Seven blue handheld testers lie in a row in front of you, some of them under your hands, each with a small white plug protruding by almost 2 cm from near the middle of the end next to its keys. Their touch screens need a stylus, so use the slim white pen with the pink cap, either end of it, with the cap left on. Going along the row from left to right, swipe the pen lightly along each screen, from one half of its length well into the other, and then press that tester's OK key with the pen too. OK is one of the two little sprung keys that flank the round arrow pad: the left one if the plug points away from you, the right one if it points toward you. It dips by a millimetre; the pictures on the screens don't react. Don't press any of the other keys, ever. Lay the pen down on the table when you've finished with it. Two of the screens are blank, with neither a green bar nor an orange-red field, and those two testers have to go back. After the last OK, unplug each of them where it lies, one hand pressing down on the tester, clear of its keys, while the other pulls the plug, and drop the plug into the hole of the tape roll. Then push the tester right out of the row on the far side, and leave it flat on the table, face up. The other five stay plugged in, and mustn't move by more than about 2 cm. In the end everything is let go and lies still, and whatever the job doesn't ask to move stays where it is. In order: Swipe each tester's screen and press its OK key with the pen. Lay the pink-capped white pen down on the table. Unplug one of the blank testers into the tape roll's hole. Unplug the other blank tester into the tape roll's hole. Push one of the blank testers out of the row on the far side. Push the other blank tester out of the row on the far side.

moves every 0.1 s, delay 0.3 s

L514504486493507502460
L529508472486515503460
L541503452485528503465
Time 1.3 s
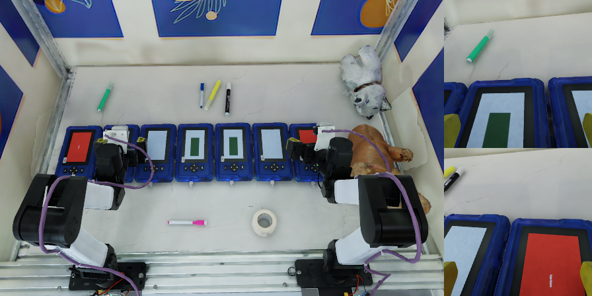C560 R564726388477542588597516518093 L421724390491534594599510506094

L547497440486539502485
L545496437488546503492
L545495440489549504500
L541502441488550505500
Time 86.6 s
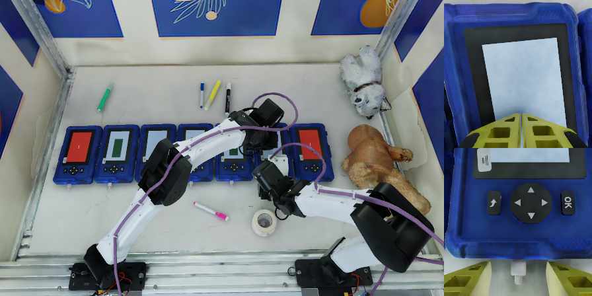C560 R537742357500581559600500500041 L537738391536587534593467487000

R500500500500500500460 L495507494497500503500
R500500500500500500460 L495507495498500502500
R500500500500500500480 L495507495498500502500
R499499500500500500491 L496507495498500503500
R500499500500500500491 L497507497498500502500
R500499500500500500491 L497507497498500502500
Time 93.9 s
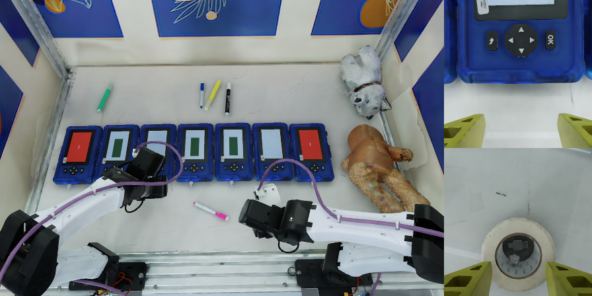C560 R529731324492591540597498524047 L445734353498589545600501501055

R507481572502508509500
R512507562499507506500
R511524552498505506500
R502528530498499506500
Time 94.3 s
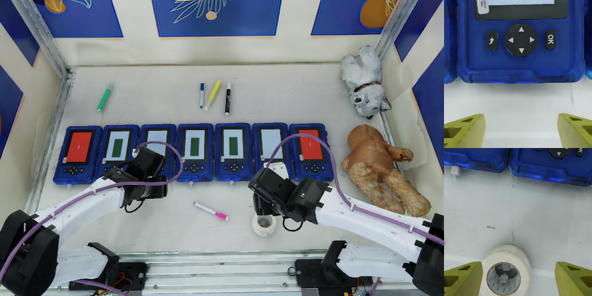C560 R534721338492591541599503513055 L445734353498589545600502501055

R496531512498496505500
R491522505501496504500
R488512507504498503500
R487503510505499504500
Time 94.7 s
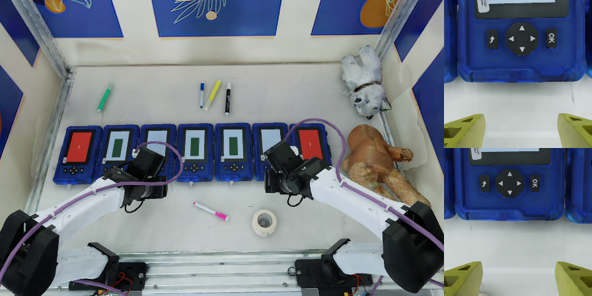C560 R542730350499593537600501500055 L445734353498590544600502501055

R489499510505499504500
R493498509504500503500
R494498507503500503500
R495498507503500502500
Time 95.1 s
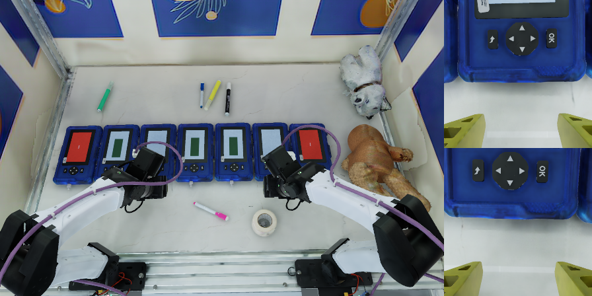C560 R541735350498593537600501502055 L445734353498590544600502501055

R494498507503500503500
R495499506502500502500
R497500504
R498500502
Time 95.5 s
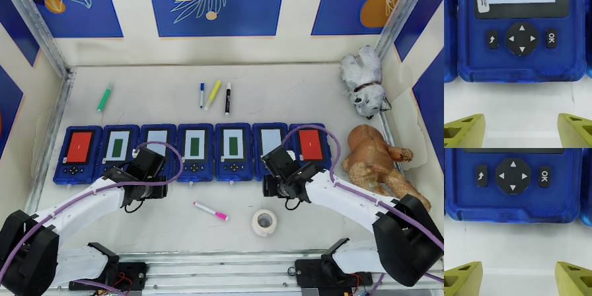C560 R541734351497592538600502502055 L445734353498590544600502501055

hold
hold
hold
R499505502 L500506502
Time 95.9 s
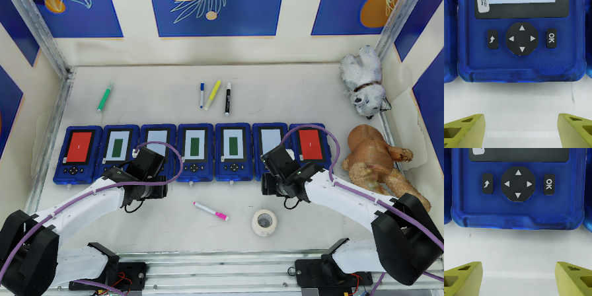C560 R540734352496592540600503502055 L445734353498590544600502501055

R499511504501501499500 L501512504
R499515506501501498500 L501516506
R500516506502501497500 L501519508501500499500
R500512506502501498500 L501517508
R499508506503501499500 L501516506502500498500
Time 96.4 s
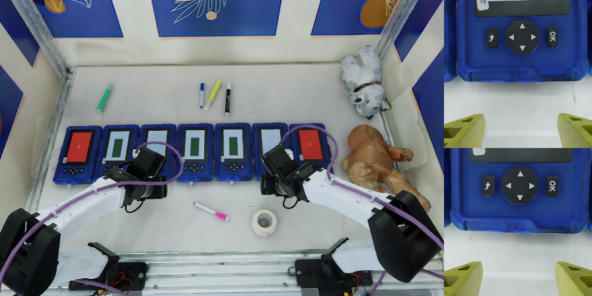C560 R539736353497592539600503502055 L445735353498590543600502501055

R499505504 L501514504
R500504502 L501513502501502498500
R501503500 L500511500
R501502499 L500510499
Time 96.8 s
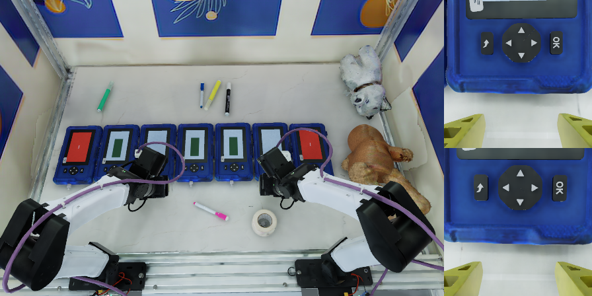C560 R539740354498592540600501501055 L445738355497590544600502502055

R502502499 L501509498
R502502498 L501510497
R502502498 L501510497
L501508497
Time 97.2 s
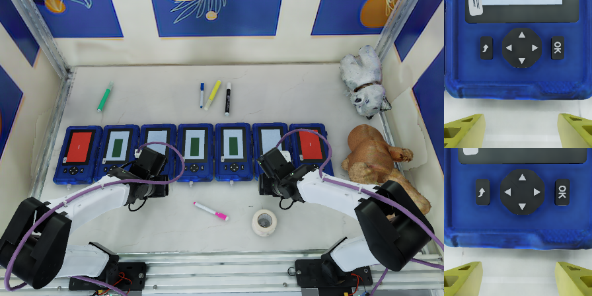C560 R539740355498591541600502500055 L445739356498589545600502502055

L502504500
L502501501
hold
hold
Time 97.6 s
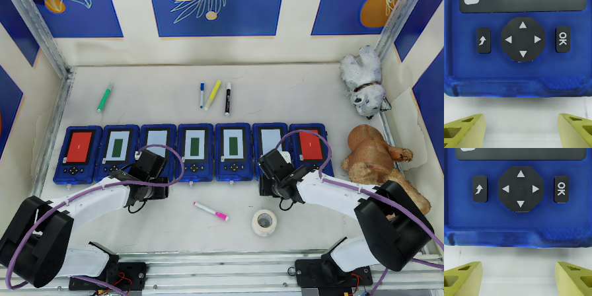C560 R539741354499591542600501500055 L445741355499590544600501501055

hold
hold
R497497509500499501500 L501496509501499500500
R493494519500497503500 L503492519502499499500
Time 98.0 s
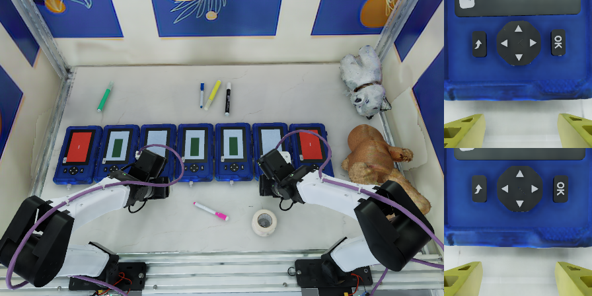C560 R539741354499591542600501500055 L445741356500589545600500500055

R492490529502498504500 L505488529504499498500
R489484538506498506500 L507482539508500497500
R488483544507497506500 L507482544509501497500
R489484548507497505500 L506483549509501498500
R489482560509497505500 L507480560511500498500
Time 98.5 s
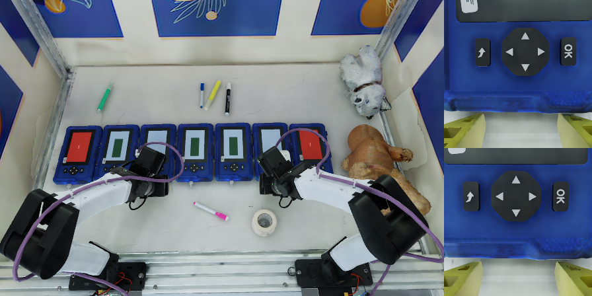C560 R540742357501592540600500500055 L445742358499590543600501501055

R489479567511498505500 L507478567512500498500
R489478570512497505500 L507477570513500498500
R489477571512497505500 L507477570513500498500
R492480567510497505500 L505480565511501498500
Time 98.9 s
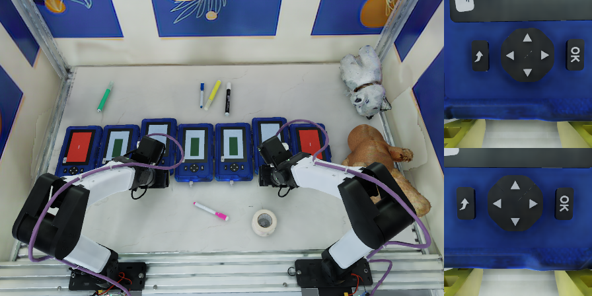C560 R540744364501593537600499500055 L444744365498592540600501501055

R494482563508497504500 L503482560509501499500
R495483562508497504500 L502483559509501499500
R495483562508497503500 L503483560509500499500
R495483563508497504500 L503483561509500499500
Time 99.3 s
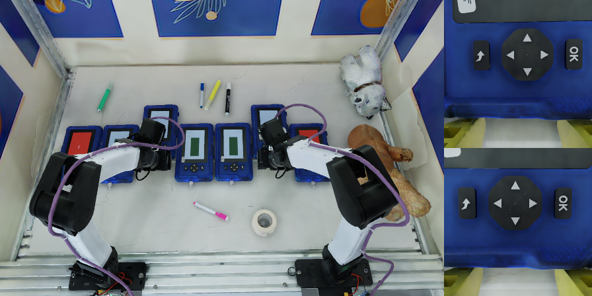C560 R540744378501592539600499500055 L445744380498591542600501501055

R496483563508497504500 L503482561509500499500
R497483562508497503500 L502482560508501499500
R498483561508497503500 L501483558508501500500
R499484560507497503500 L501485556507500500500
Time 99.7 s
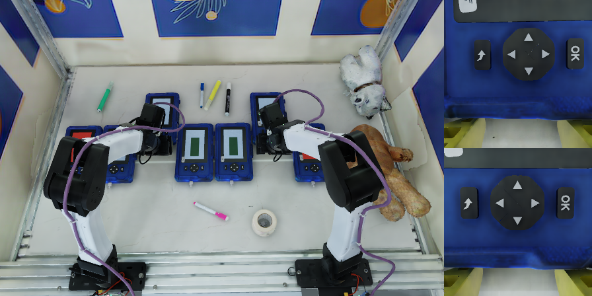C560 R539744392501592540600499500055 L445744394499590543600501501055

R500484559507497503500 L501486554506500500500
R501485555506497503500 L500487550505500500500
R501485550506497503500 L500487546505500500500
R502478514502499500500 L499480509501498502500
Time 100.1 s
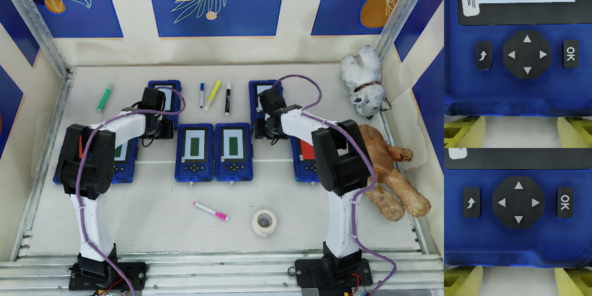C560 R539743406500591542600500500055 L445743408499589546600501500055

R504470479498500498500 L499473474497497504500
R503448470500499498500 L500450465499498503500
R502424470504497499500 L500426466503498503500
R499421465505486503539 L499422465506505501539
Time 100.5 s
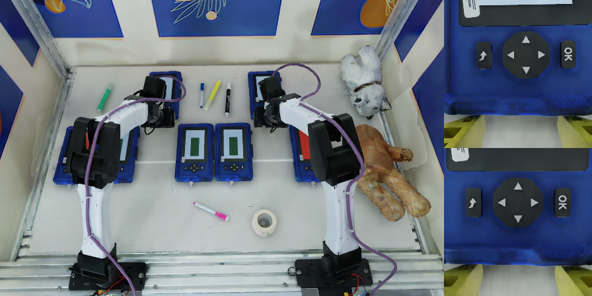C560 R539743415500590543600500501055 L445743417499589547600501501055

R502434451503475505539 L494436454504511500539
R516419434512472505521 L487427432510513499521
R524396428524472507500 L487409419518514497500
R523433438516480506500 L489445428510512498500
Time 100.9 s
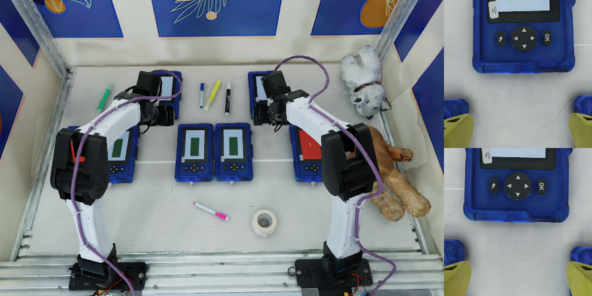C560 R539726407499588547600499505083 L444725408500587550600501499082

R515483452505486503500 L494490446500511500500
R503538466489492497500 L498538468488509503500
R500565472481497494500 L499561477483507503500
R497537484489498497500 L500534488490504501500
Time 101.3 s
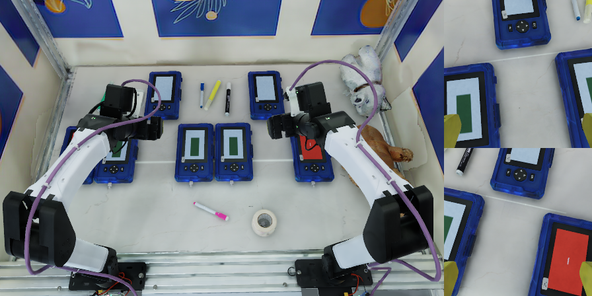C560 R548702386485578561597500523093 L439702387508578563599500488093

R496512492496498500500 L502510497497503500500
R498497499 L504496503
R499495501 L503495504
R499495501 L503495504
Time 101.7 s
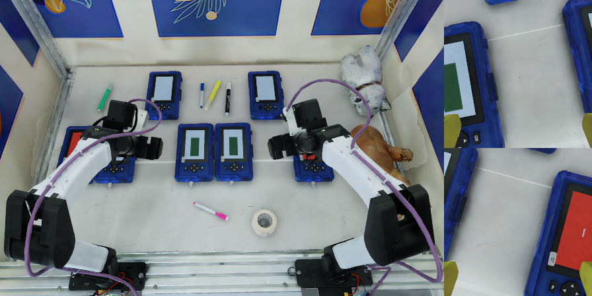C560 R549717377488587547596499527093 L438718378508587549598502482093

R499495501 L503495504
R499495501 L503495504
R499495501 L503495504
R499495501 L502495504
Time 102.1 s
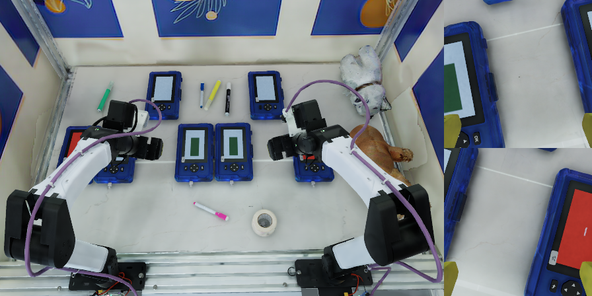C560 R549718377488587547596499527093 L438718378508587549598502481093

R499495501 L502495504
R499496501 L501495503
R498495501 L501497502
R498496501 L501498501
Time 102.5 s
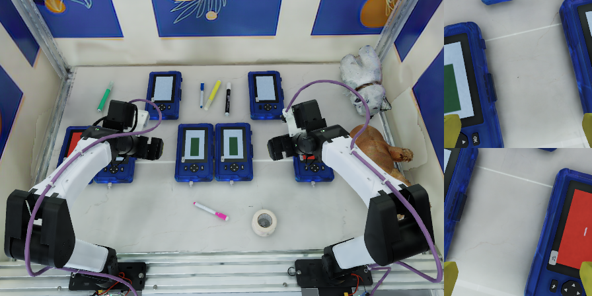C560 R549718377488587547596499527093 L439718379509587549598501480093

R498496501
R499496501
R499496501
R499496501
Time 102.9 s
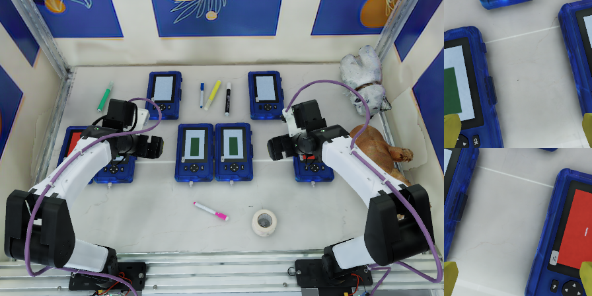C560 R548718377487587547596499527093 L439717379509586550598501480093

R500496501
R500497501
hold
hold
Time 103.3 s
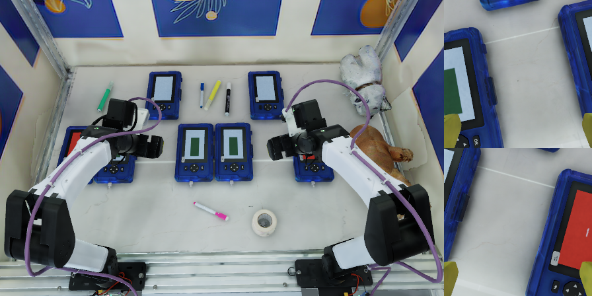C560 R548717377487587547596500528093 L439717379509586550598501480093

hold
hold
hold
hold
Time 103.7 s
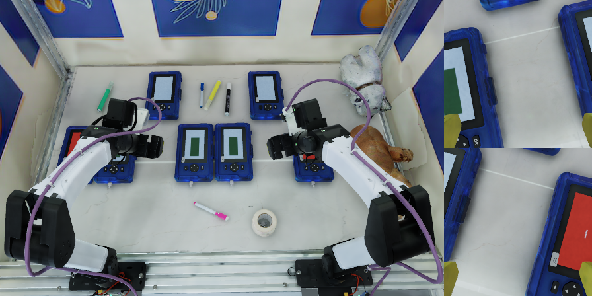C560 R548717377486587548596500528093 L439717379509586550598501480093

hold
hold
hold
hold
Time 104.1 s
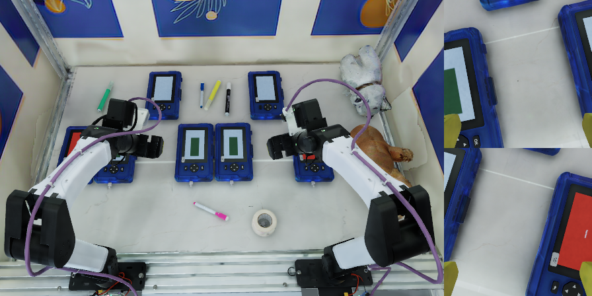C560 R548717377486587548596500528093 L439716379509586550598501480093

hold
hold
hold
hold
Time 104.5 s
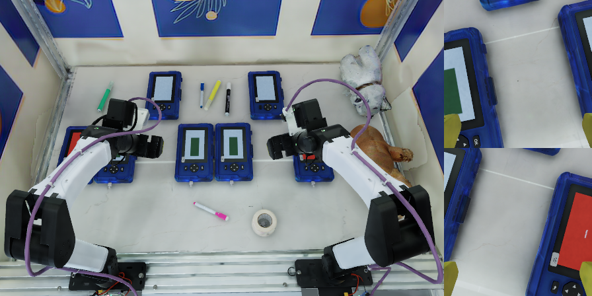C560 R548717377486587548596500528093 L439716379509586550598501480093

done
